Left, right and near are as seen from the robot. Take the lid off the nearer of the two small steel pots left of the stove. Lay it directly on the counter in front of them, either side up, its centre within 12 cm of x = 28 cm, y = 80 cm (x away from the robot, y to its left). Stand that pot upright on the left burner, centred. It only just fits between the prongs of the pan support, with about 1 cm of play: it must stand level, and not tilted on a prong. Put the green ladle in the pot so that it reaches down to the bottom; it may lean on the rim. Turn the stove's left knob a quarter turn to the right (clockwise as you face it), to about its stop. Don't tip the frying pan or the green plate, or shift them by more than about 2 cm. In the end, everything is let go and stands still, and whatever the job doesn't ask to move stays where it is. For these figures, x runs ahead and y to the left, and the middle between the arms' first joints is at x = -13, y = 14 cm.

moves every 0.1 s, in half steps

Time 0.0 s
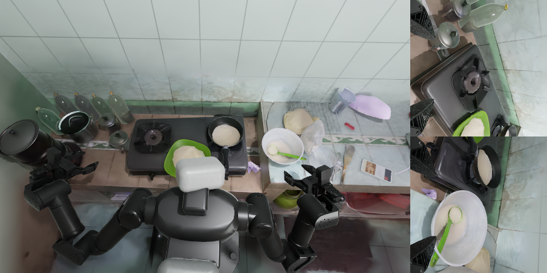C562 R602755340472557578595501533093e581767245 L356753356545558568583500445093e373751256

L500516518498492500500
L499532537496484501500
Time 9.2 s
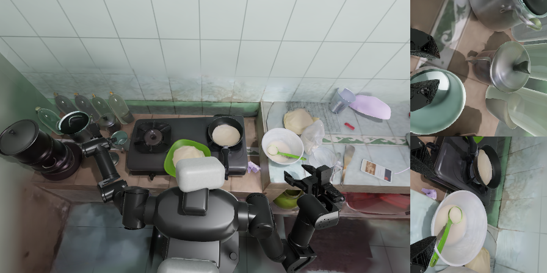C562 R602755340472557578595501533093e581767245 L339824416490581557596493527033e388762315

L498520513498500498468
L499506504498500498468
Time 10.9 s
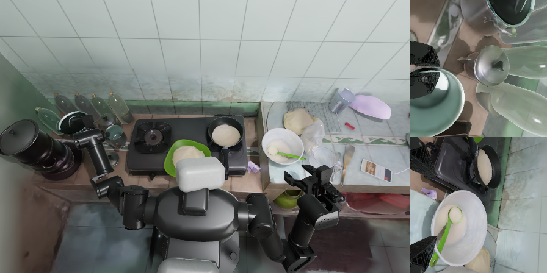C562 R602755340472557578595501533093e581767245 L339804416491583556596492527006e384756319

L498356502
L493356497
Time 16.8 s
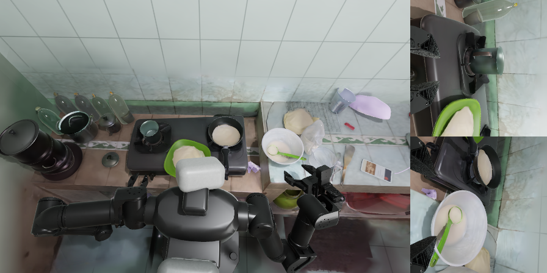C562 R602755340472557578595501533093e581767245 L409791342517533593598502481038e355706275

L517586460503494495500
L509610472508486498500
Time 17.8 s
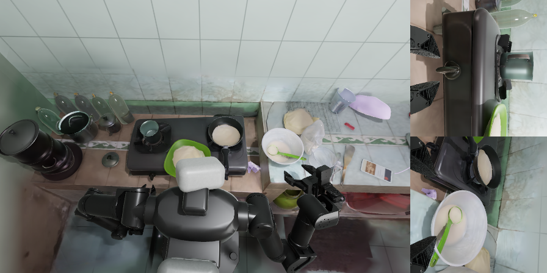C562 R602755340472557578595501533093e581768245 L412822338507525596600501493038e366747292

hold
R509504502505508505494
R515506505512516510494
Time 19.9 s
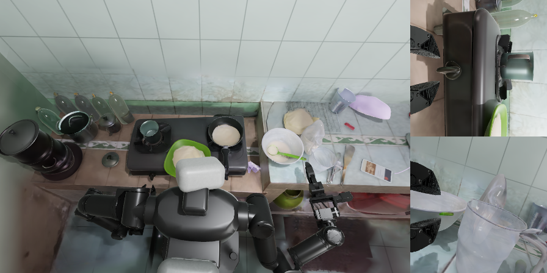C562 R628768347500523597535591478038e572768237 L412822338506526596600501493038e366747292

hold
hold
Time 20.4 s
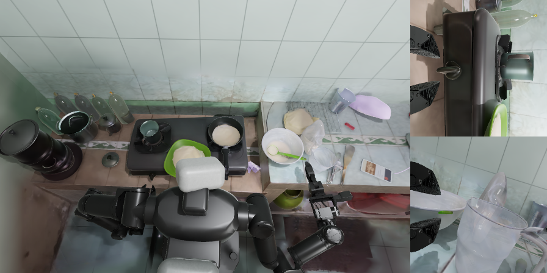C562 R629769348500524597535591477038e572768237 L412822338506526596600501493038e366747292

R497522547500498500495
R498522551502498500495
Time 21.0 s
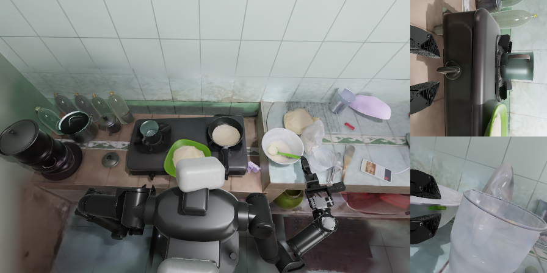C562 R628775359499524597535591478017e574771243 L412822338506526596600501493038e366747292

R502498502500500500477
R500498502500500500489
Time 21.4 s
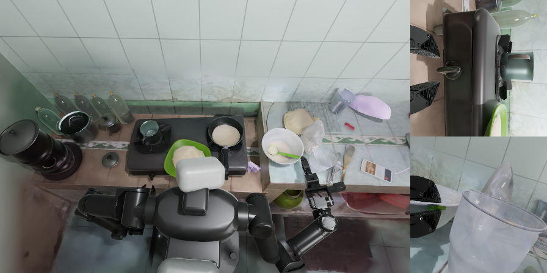C562 R628775359499524597535591478011e575771244 L412822338506526596600501493038e366747292

hold
hold
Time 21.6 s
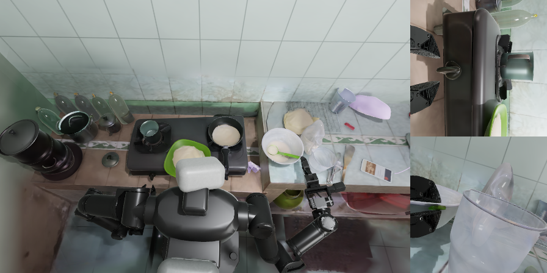C562 R628775360499524597535591478011e574771244 L412822338506526596600501493038e366747292

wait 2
R498476500
R494454501
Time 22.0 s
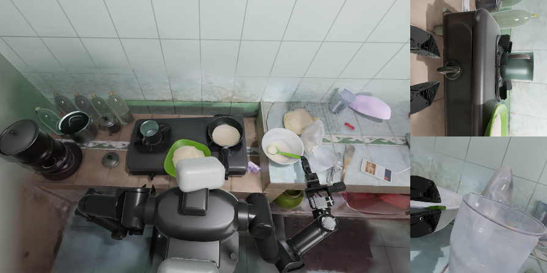C562 R627772360499523597535591478011e575770243 L412822338506526596600501493038e366747292

R490418500
R486396501
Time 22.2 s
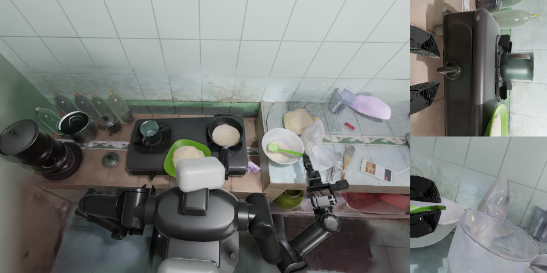C562 R627766360499523597534591478011e576769242 L412822338506526596600501493038e366747292

R484380501
R480380500e545454469
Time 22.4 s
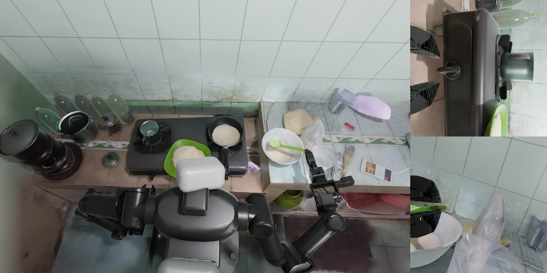C562 R625749360499523597534592479011e581765240 L412822338506526596600501493038e366747292

R453394507499496496490e535460473
R424414517497492493490
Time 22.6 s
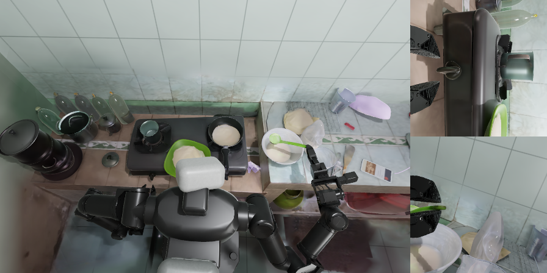C562 R622741361499523597535591479011e583762238 L412822338506526596600501493038e366747292

R395450527498486490490
R380476532500482490490
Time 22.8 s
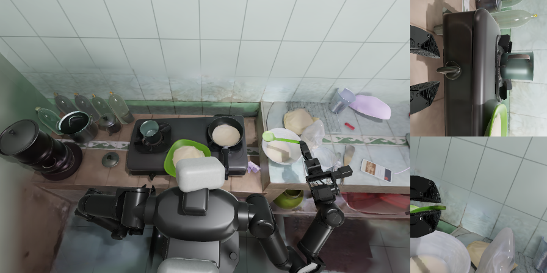C562 R609734364494524597540590480011e585761238 L412822338506526596600501493038e366747292

R372494533500482490490
R372494533500482490490
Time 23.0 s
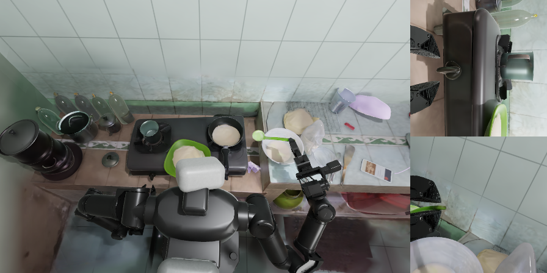C562 R596734367489525596544588483011e584762239 L412822338506526596600501493038e366747292

R370492534500482490490e510498508
R370492534500482490490e519494513
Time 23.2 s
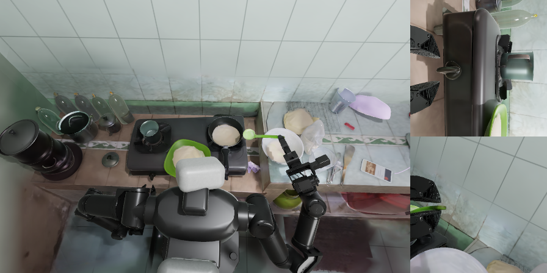C562 R584732371485525596548586485011e585762241 L412822338506526596600501493038e366747292

R368496532500480490490
R370494534500480490490
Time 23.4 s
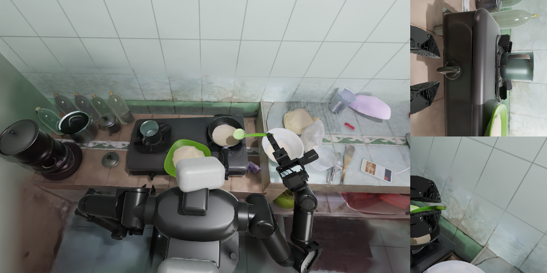C562 R571732374480526594552584488011e588762244 L412822338506526596600501493038e366747292

R368492536500482490490
R366492536500480490490
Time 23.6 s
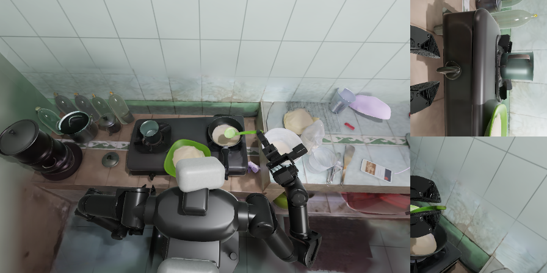C562 R558731378476527593556582491011e592761250 L412822338506526596600501493038e366747292

R364492535500478490490
R366494536500480490490
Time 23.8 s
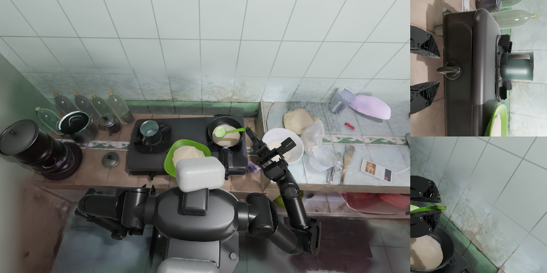C562 R546731383471528592559580494011e598760260 L412822338506526596600501493038e366747292

R365494537502478487490
R365494537502474487490
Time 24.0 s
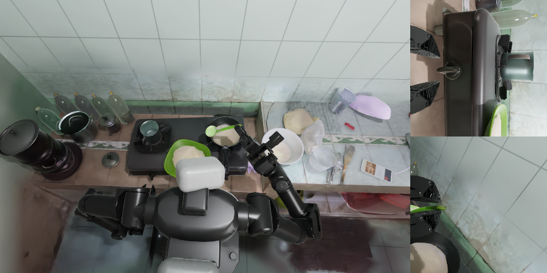C562 R532730386465529589563578499011e601758273 L412822338506526596600501493038e366747292

R371492539500476488490
R374492541502478487490
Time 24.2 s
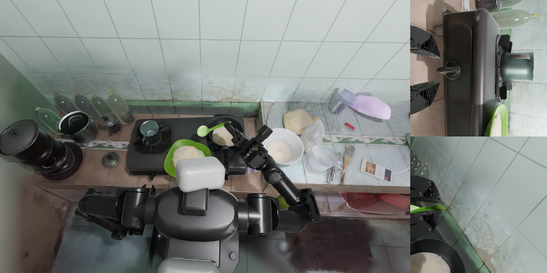C562 R523730389461531587566575502011e602756283 L412822338506526596600501493038e366747292

R370488542504476487490
R370490544502476487490
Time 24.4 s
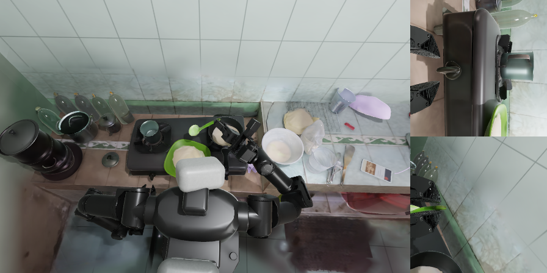C562 R510730394456533584569572508011e597757298 L412822338506526596600501493038e366747292

R375488547502478487490
R375488547502478487490
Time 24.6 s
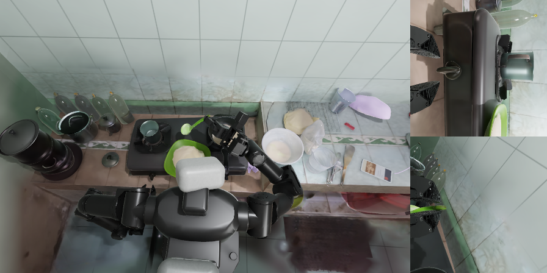C562 R494729399450535579572568515011e587756313 L412822338506526596600501493038e366747292

R374490545500478488490
R376490545500480488490
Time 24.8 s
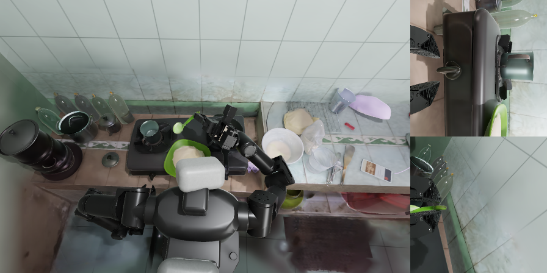C562 R482728404445538575573565521011e579754323 L412822338506526596600501493038e366747292

R379490546502480487490
R379492546502478487490
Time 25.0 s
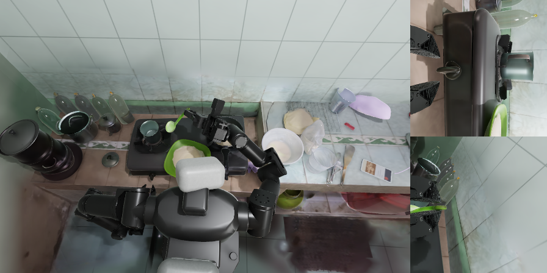C562 R472728407443540572574562525011e572751330 L412822338506526596600501493038e366747292

R379492546499480486490
R379492546499480486490
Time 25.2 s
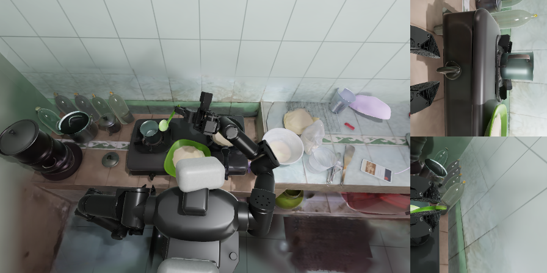C562 R460728412439543567575559530011e563745337 L412822338506526596600501493038e366747292

R379492546502478487490
R383494549502480487490e424398549
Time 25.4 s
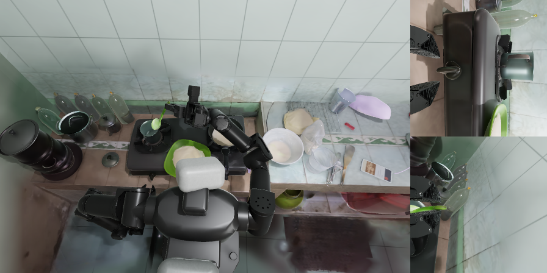C562 R444727417435546560574555538011e553735344 L412822338506526596600501493038e366747292

R390498544500482488490e428392540
R400502542501484485490
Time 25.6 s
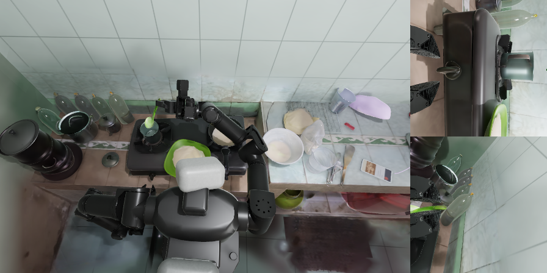C562 R435726420433548557574553542011e547727347 L412822338506526596600501493038e366747292

R442522526502492489490
R482536514503500493490
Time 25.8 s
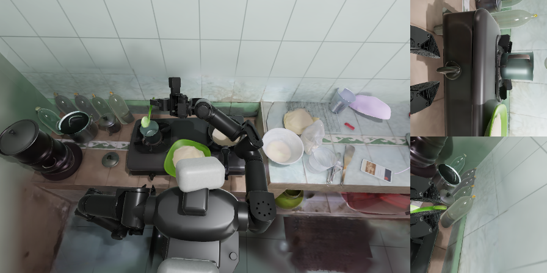C562 R428727423433550554574550546011e541719349 L412822338506526596600501493038e366747292

R499532506e508498500
R500516500e511492502
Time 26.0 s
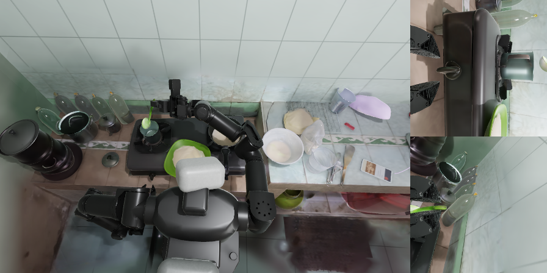C562 R427731424433551555574550545011e542719349 L412822338506526596600501493038e366747292

hold
hold
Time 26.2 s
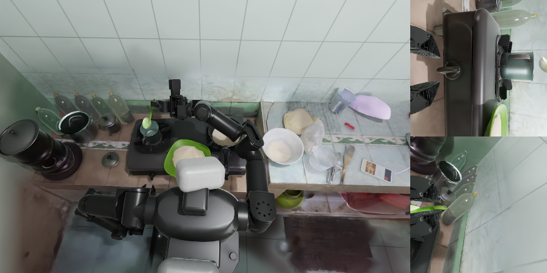C562 R428731424433551555575549545011e543718349 L412822338506526596600501493038e366747292

hold
hold
R500522500
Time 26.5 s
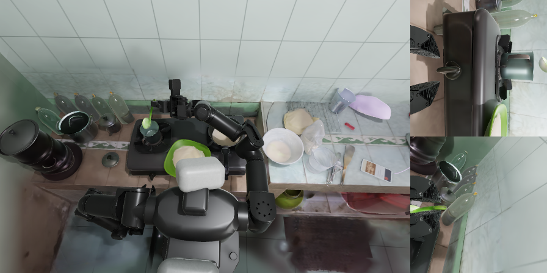C562 R427732424433550555574549545011e543719349 L412822338506526596600501493038e366747292

R502544498
R503580495
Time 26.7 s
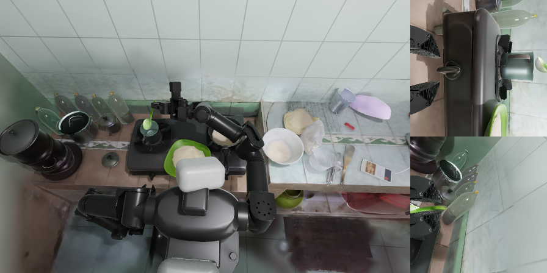C562 R428736424433550555574549546011e544722348 L412822338506526596600501493038e366747292

R503596493
R502598491e518540490
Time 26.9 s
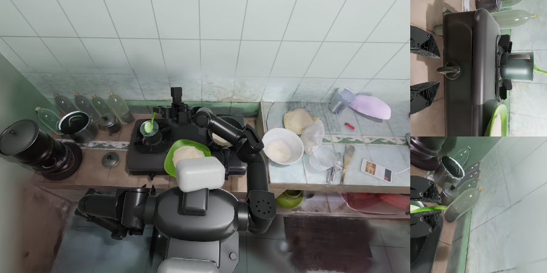C562 R428746423433550555574549545011e545726347 L412822338506526596600501493038e366747292

R502588489e515532491
R502568491
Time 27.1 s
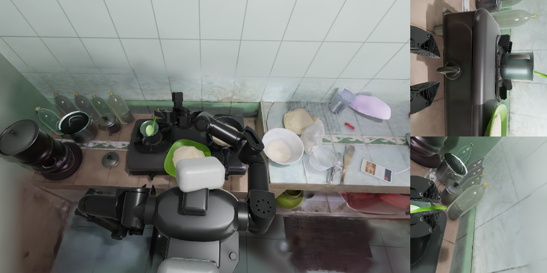C562 R428752423433550555574549545011e546728347 L412822338506526596600501493038e366747292

R501556494
R499542496
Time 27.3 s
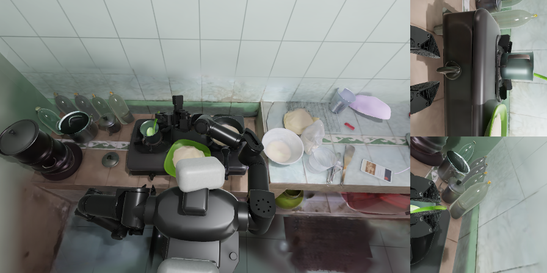C562 R428758422433550555574549546011e547731346 L412822338506526596600501493038e366747292

R499540496
R500524498
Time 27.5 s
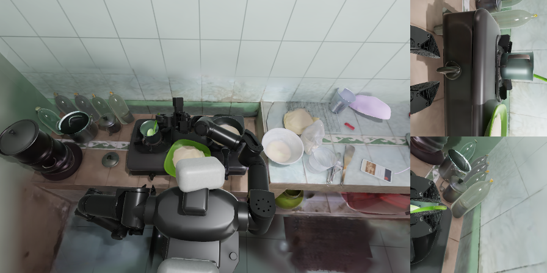C562 R428761422433550555574549545011e547733345 L412822338506526596600501493038e366747292

R500510500
hold
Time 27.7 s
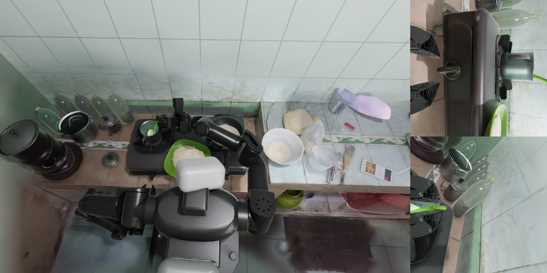C562 R428762422433551555574549545011e547733345 L412822338506526596600501493038e366747292

hold
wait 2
R498500500500500500534
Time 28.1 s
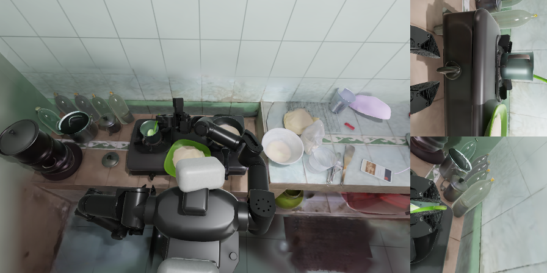C562 R428762422433551555574549545013e546733345 L412822338506526596600501493038e366747292

R500500500500500500534
R500500500500500500529
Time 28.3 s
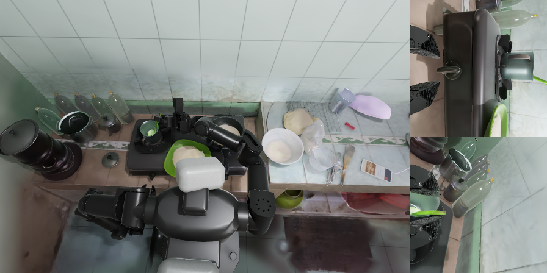C562 R428762422433551555574549545037e546733345 L412822338506526596600501493038e366747292

R500500500500500500512
hold
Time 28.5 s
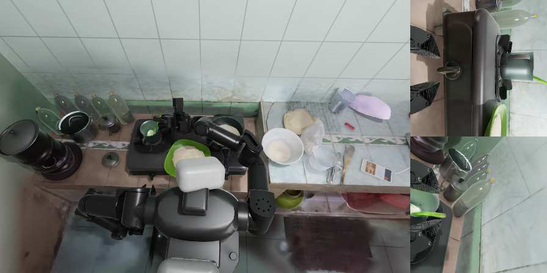C562 R428762422433550555574549545044e546733345 L412822338506526596600501493038e366747292

hold
hold
